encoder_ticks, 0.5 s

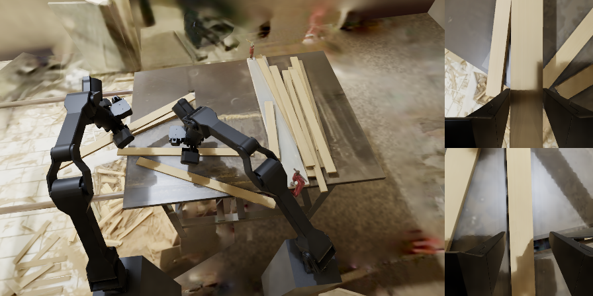R joints 38 141 127 -54 -6 -43, 433 66 48, 23 31 -92, 97 -16 19, 47. L joints 3 120 111 -63 14 61, 479 283 129, 31 -22 -93, -84 -51 -16, 30. Camera -139 -27 900, 54 -3 -84, -10 -99 -2
2483,3652,3496,1430,1982,1556,47,2079,3417,3316,1329,2204,2741,30

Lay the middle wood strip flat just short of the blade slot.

2482,3652,3495,1430,1982,1556,47,2079,3417,3316,1329,2204,2741,22
